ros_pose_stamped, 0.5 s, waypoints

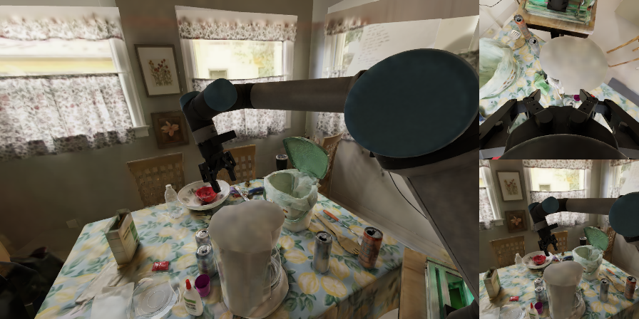R 633 113 372, -38 -3 -92, -18 98 4, 85. Camera 236 471 663, 63 -69 -36, -75 -66 -7
pose: {position: {x: 0.6332, y: 0.1135, z: 0.3721}, orientation: {x: 0.090, y: -0.977, z: -0.002, w: 0.194}}
gripper: {position: 0.0850}

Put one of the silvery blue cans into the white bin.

pose: {position: {x: 0.7085, y: 0.1634, z: 0.2424}, orientation: {x: -0.244, y: -0.915, z: -0.088, w: 0.310}}
